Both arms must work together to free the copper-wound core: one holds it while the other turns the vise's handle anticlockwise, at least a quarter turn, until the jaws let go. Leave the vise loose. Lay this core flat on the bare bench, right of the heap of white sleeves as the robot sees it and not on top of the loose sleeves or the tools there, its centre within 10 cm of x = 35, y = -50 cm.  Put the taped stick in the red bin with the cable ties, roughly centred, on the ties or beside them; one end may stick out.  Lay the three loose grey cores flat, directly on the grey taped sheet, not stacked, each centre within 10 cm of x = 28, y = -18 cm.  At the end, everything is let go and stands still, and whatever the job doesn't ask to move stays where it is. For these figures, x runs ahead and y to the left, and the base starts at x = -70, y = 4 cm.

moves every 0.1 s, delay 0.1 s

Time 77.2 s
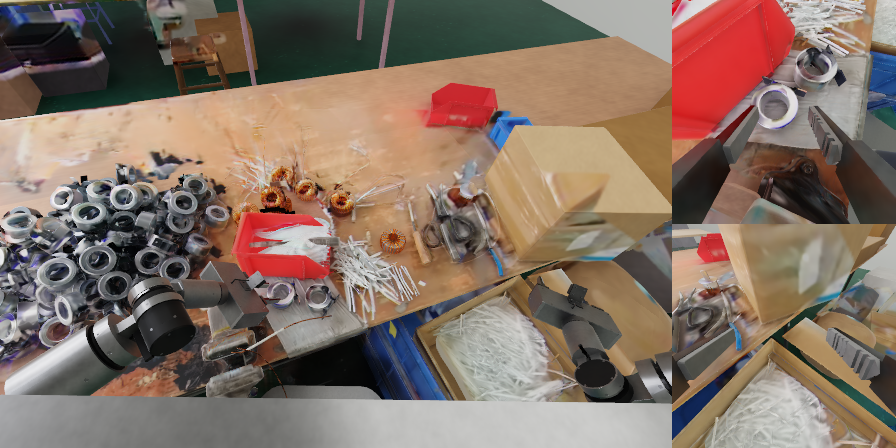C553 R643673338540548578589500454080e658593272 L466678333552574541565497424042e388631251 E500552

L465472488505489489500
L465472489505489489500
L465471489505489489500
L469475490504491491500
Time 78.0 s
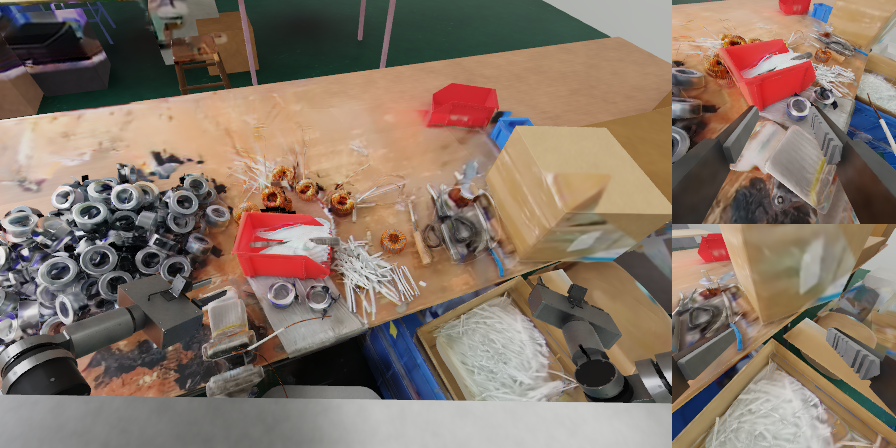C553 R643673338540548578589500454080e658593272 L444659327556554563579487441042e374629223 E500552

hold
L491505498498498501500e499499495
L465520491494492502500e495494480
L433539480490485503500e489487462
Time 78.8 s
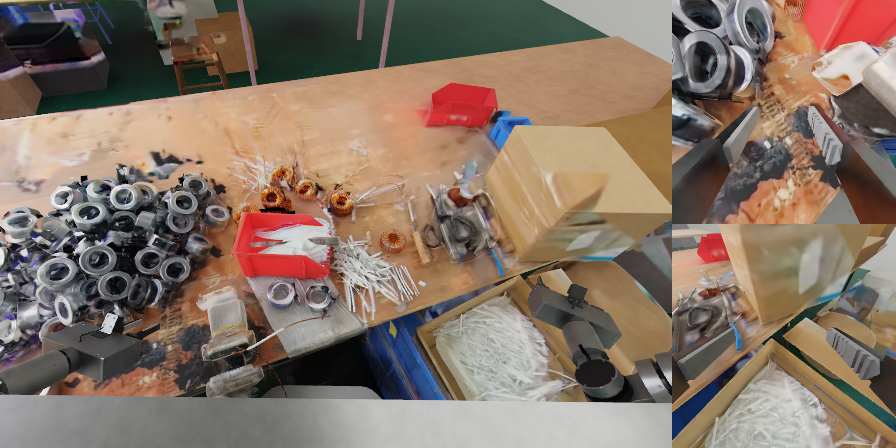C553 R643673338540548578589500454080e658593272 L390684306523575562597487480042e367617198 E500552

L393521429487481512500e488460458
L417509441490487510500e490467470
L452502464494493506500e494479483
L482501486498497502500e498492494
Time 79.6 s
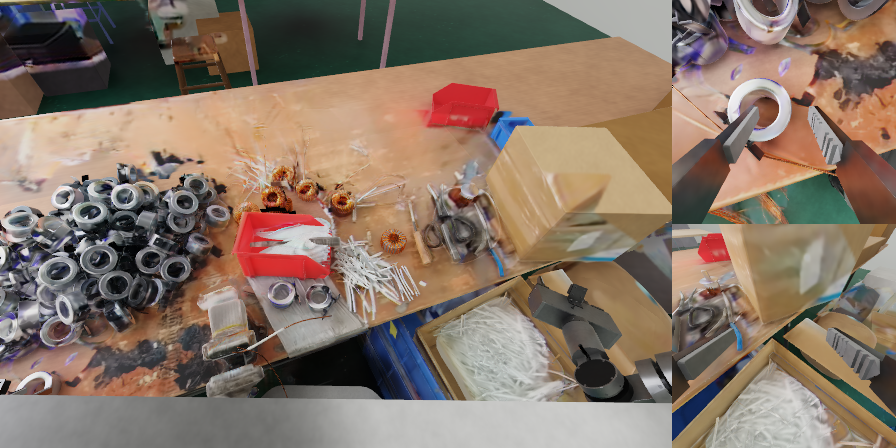C553 R643673338540548578589500454080e658593272 L354690282499585552600500502042e363604184 E500552

hold
L500512504e502508506
L500533511e505521517
L501535513e505522519
L501516509e503511510
L501502503
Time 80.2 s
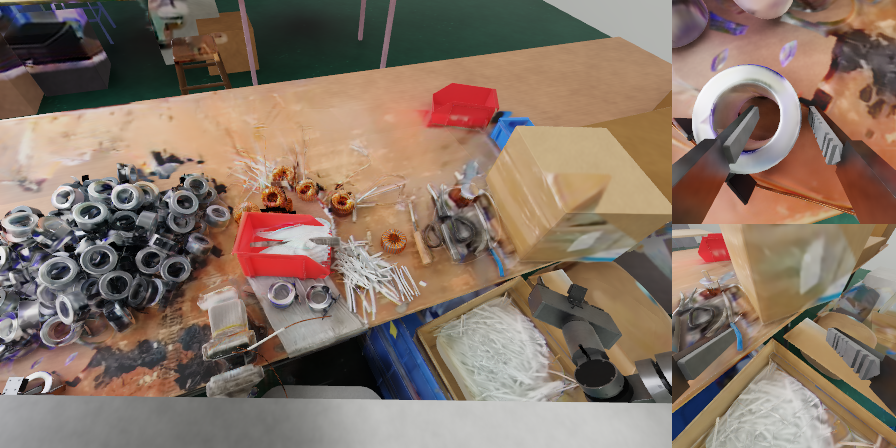C553 R643673338540548578589500454080e658593272 L353701286498585552600500503042e364609188 E500552

hold
hold
hold
hold
L500500500500500500460
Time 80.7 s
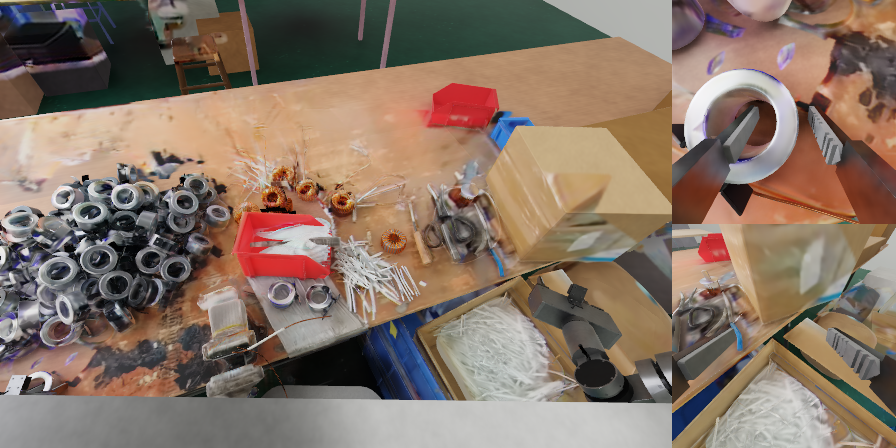C553 R643673338540548578589500454080e658593272 L353700286498585552600500503042e364610189 E500552

L500500500500500500460
L500500500500500500479
L500500500500500500483
L500500500500500500483
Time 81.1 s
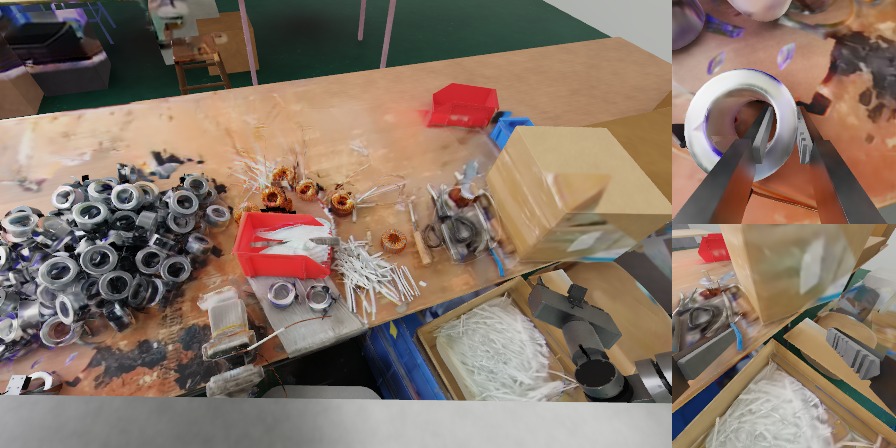C553 R643673338540548578589500454080e658593272 L353700286498585552600500503018e366610188 E500552

L500500500500500500483
L508487504500499502490
L516474508500499505490
L525470512500498507490
L532469515501496508490
L535469517501496508490
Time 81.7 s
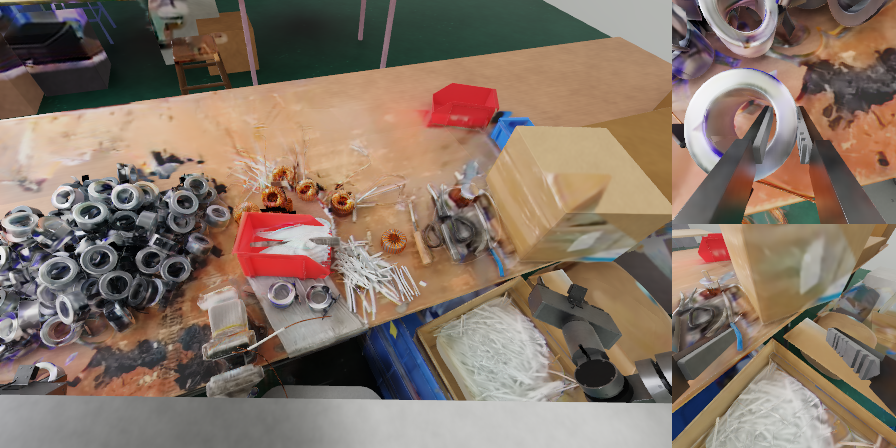C553 R643673338540548578589500454080e658593272 L363688290488584552599511506018e378615189 E500552

L535470517500497508490
L535470518500496508490
L535469518501496508490
L536469518501496508490e528514526
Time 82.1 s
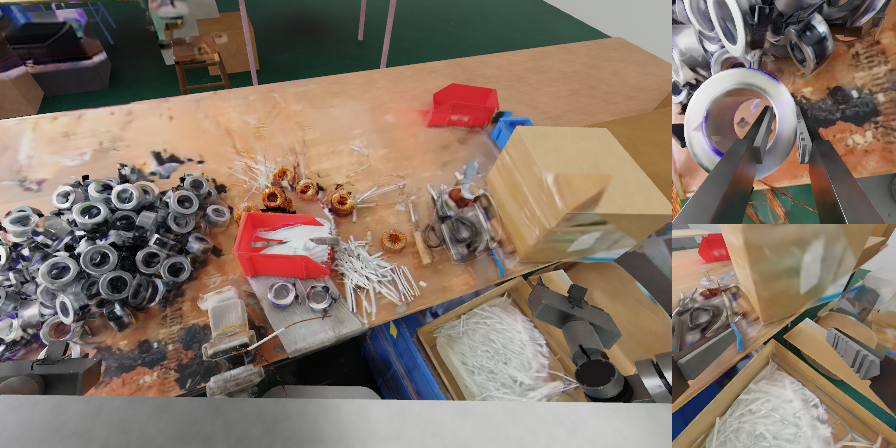C553 R643673338540548578589500454080e658593272 L379675298474582552597524511018e397623196 E500552

L537469518501497508490e521514532
L529472517501497508490
L528476515500497507490
L515487507500499504490e505506519
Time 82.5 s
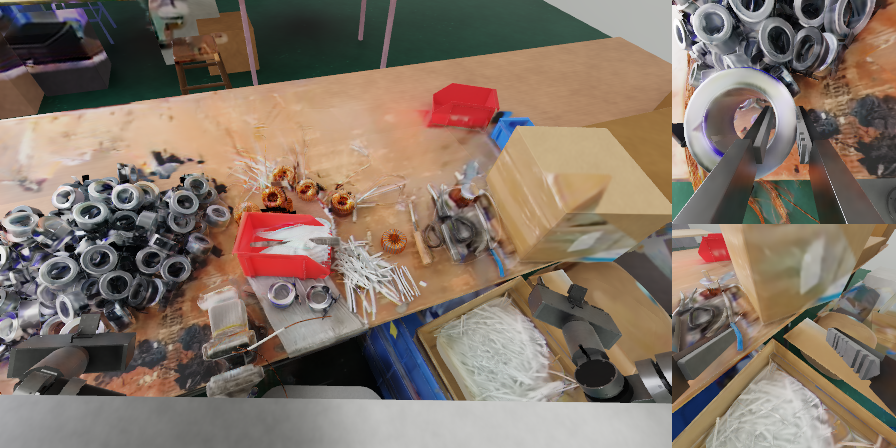C553 R643673338540548578589500454080e658593272 L393662305462577551592535516017e406628207 E500552

L504497502e491504507
hold
hold
hold
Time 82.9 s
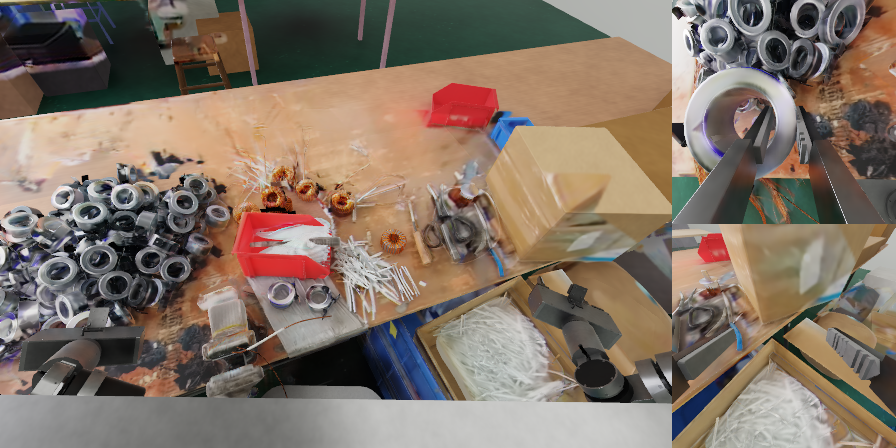C553 R643673338540548578589500454080e658593272 L393662306462577551592535516017e408629213 E500552

L517503510500503498490e502503508
L561508531501511492490e504508528
L602510546502520488490e506510547
L615507546501524490490e508508557
L598505532500521494490e508503554
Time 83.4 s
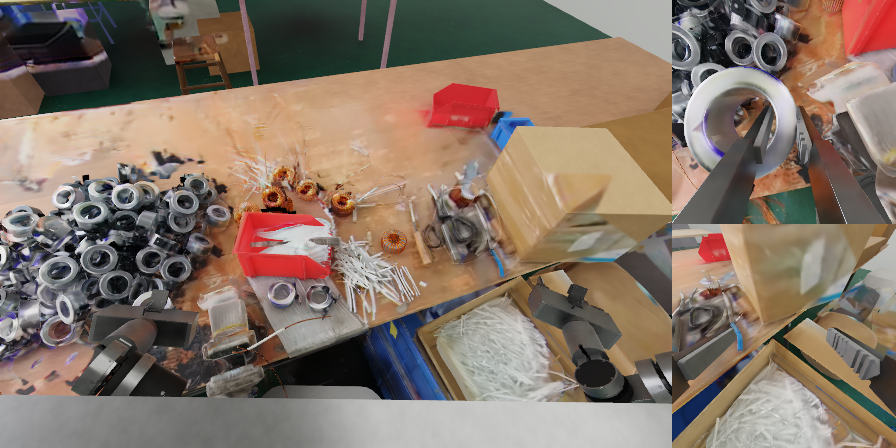C553 R643673338540548578589500454080e658593272 L431666321487580558597522492017e410632225 E500552

L560503517500513498490e505500536
L521501506500504500490e502500515
L503500501
hold
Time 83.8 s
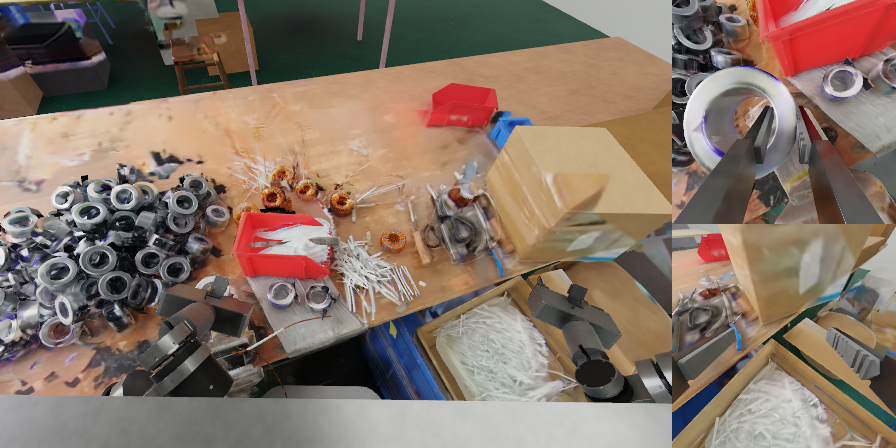C553 R643673338540548578589500454080e658593272 L446666326495580560596520481017e412632237 E500552

hold
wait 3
L514502503500503499490e500500506
L547509507501511495490e498499518
L575519506502517492490e496498528
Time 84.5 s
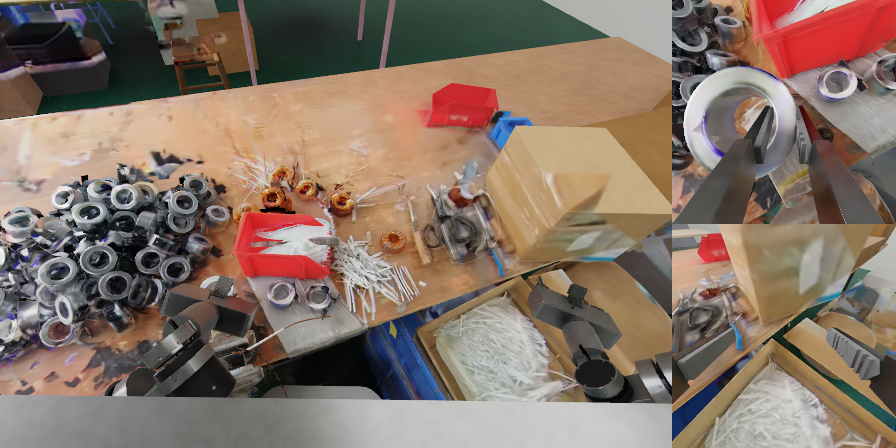C553 R643673338540548578589500454080e658593272 L456668327502580560595517474017e411632241 E500552

L578529499500518493490e496496533
L561532494498515495490e497495531
L534524494497509497490e498496520
L510510498499503499490e499498508
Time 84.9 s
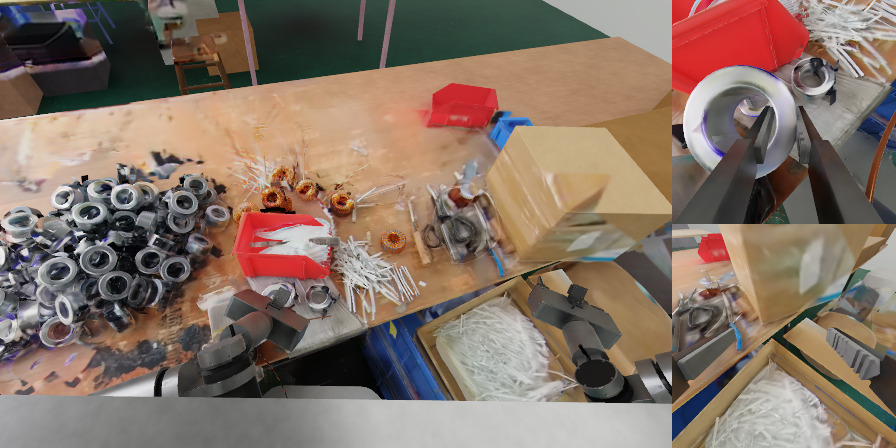C553 R643673338540548578589500454080e658593272 L482680325521580556589508455017e411631252 E500552

hold
hold
hold
hold
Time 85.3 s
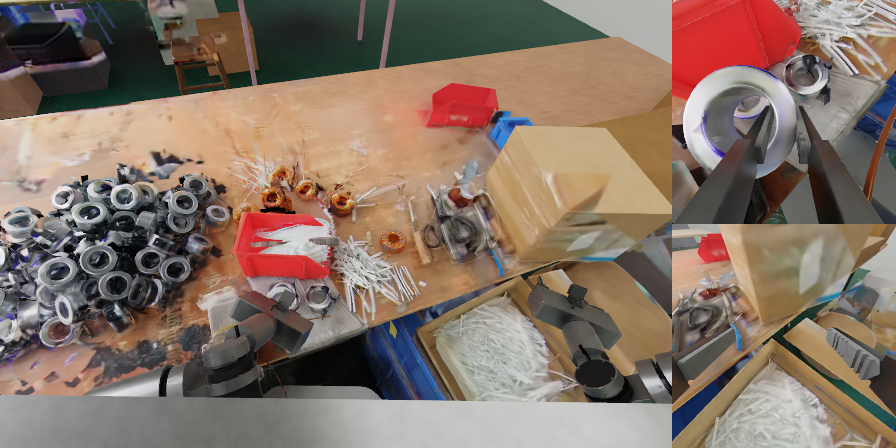C553 R643673338540548578589500454080e658593272 L482680325522580556589508455017e410630255 E500552

L511511494498503500490e501498506
L530538483493510499490e502495518
L531556478490512499490e502492525
L515546484492507500490e501493520
L503519495496502500490e500497508
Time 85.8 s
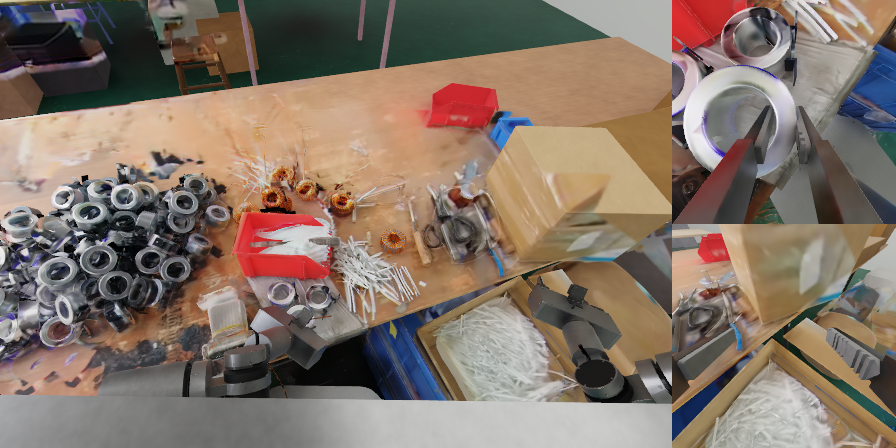C553 R643673338540548578589500454080e658593272 L492699318529585543582501443017e411628260 E500552

L501503499
L500500500
hold
hold
L500500500500500500526
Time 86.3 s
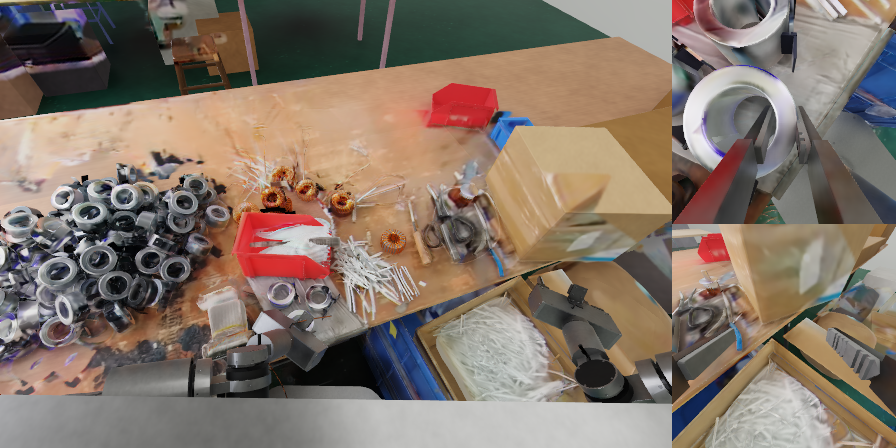C553 R643673338540548578589500454080e658593272 L492699318529586543582501443017e411627262 E500552

L500499500500500500526
L499484500500500500514
L499469501
L491462509e487495518
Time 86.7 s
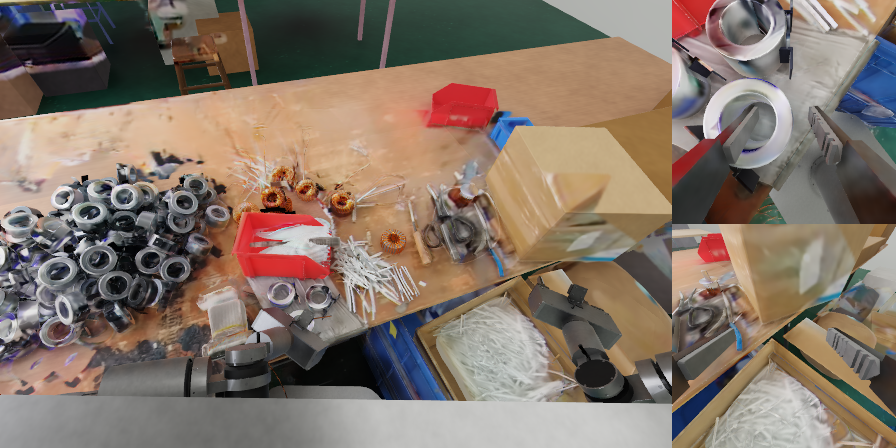C553 R643673338540548578589500454080e658593272 L493692318530585543582500442042e409627264 E500552

L483459515e481493523
L478459520
L479459520
L481464518
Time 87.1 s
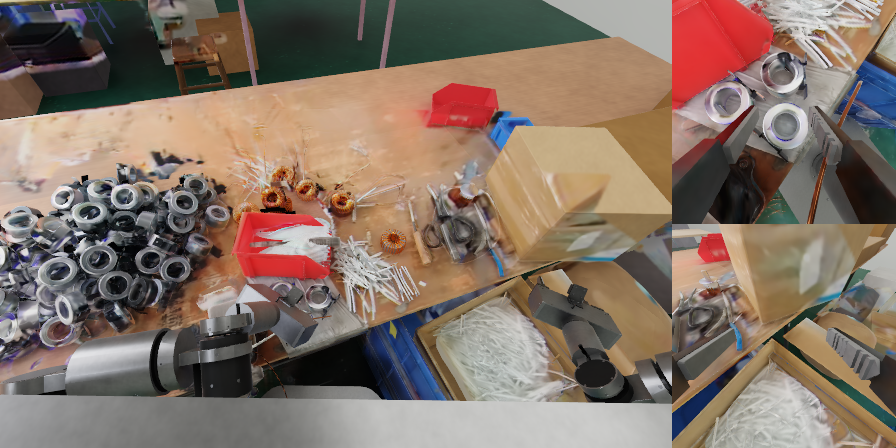C553 R643673338540548578589500454080e658593272 L485674325530585542582500442042e404624271 E500552

L483469516
L490484509
L498496502
hold
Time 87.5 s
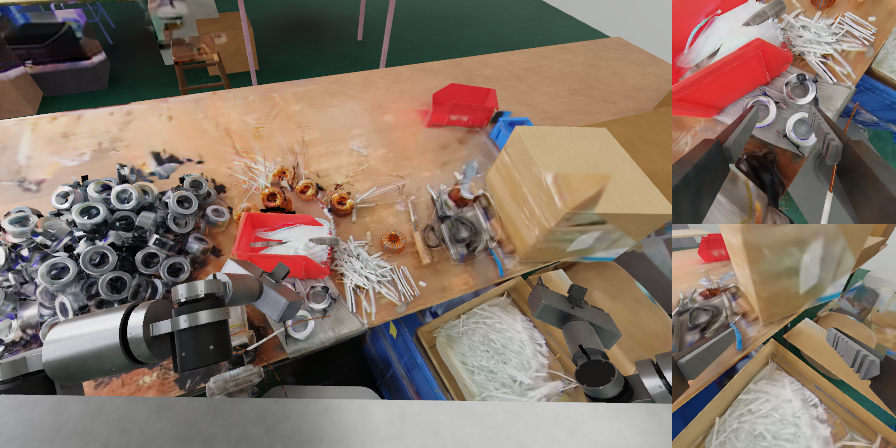C553 R643673338540548578589500454080e658593272 L481666330531585543582500443042e401622276 E500552

hold
hold
hold
hold
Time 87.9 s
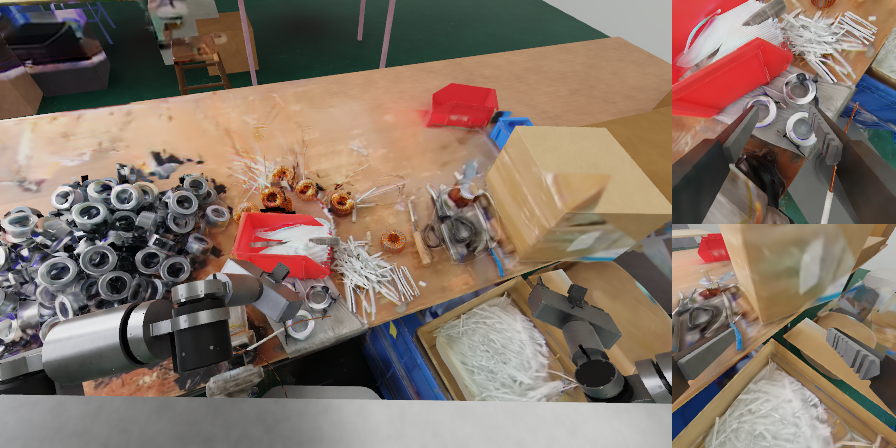C553 R643673338540548578589500454080e658593272 L481666330530585543582500443042e401622276 E500552

hold
hold
hold
hold
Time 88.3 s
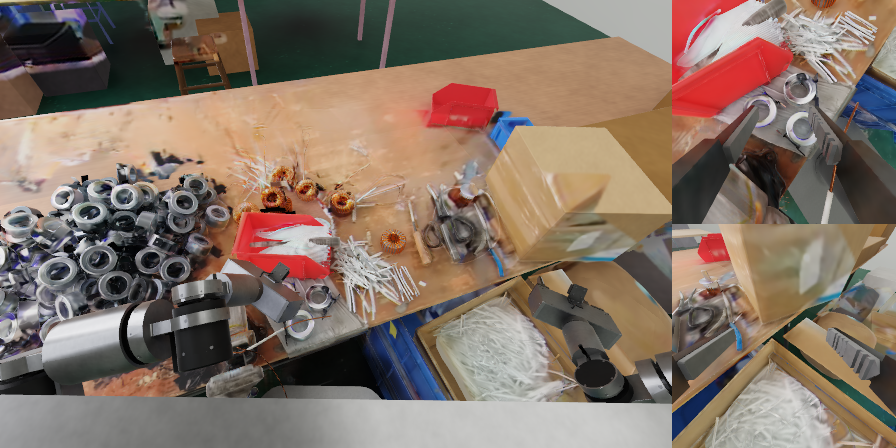C553 R643673338540548578589500454080e658593272 L481666330530585543582500443042e401622276 E500552

hold
hold
hold
hold
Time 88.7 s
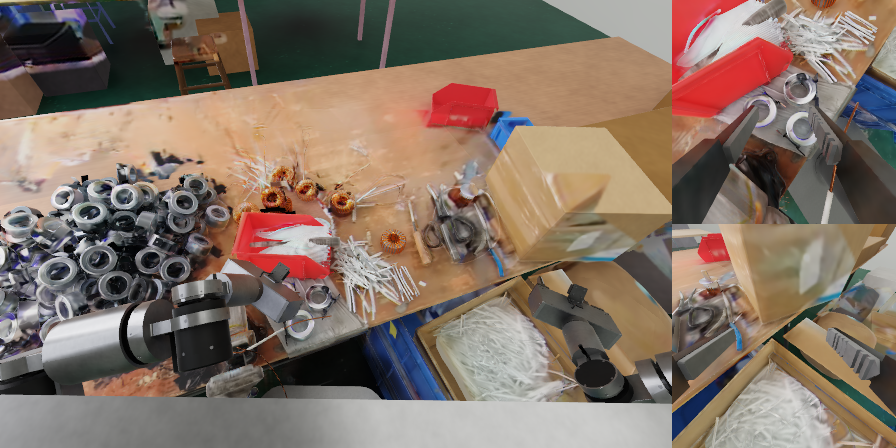C553 R643673338540548578589500454080e658593272 L481666330530585543582500443042e401622276 E500552

done
